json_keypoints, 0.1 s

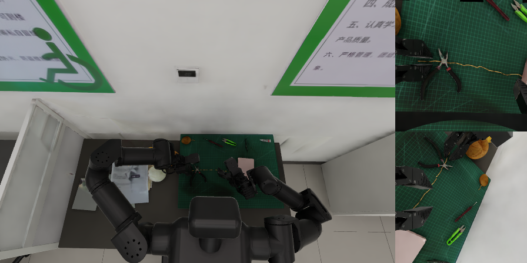R 325 -99 111, 49 30 -82, 52 -85 0, 40. L 328 87 21, 4 -28 -96, -99 -16 0, 14. Camera 71 45 1221, 39 0 -92, 2 -100 1
{"right": {"points": [266.4, -135.2, 209.7, 309.3, -73.9, 111.2, 340.4, -124.7, 111.2]}, "left": {"points": [322.9, 120.5, 136.1, 310.9, 84.2, 21.0, 344.9, 89.6, 20.9]}}

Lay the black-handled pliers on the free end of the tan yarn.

{"right": {"points": [266.7, -135.4, 209.8, 309.4, -73.9, 111.3, 340.7, -125.1, 111.2]}, "left": {"points": [322.4, 121.7, 146.5, 309.6, 85.4, 31.4, 345.2, 91.0, 31.3]}}
